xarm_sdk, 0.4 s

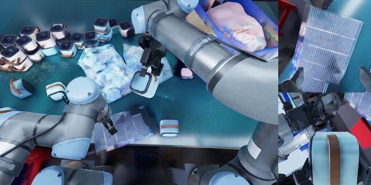R 380 -21 285, -88 34 -34, 15 -48 -87, 71. L 238 145 149, 0 0 -100, 80 60 0, 88. Camera 78 -3 766, 45 2 -89, 3 -100 -1
right.set_servo_cartesian([380.1, -21.3, 285.0, -111.4, 21.6, 60.3])
right.set_gripper_position(691)
left.set_servo_cartesian([237.7, 145.0, 149.1, 179.9, -0.2, 127.1])
left.set_gripper_position(850)

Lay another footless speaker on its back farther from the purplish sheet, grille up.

right.set_servo_cartesian([371.0, 109.5, 229.4, -114.7, 10.6, 73.7])
right.set_gripper_position(433)
left.set_servo_cartesian([236.3, 281.1, 153.2, 179.9, -0.2, 144.5])
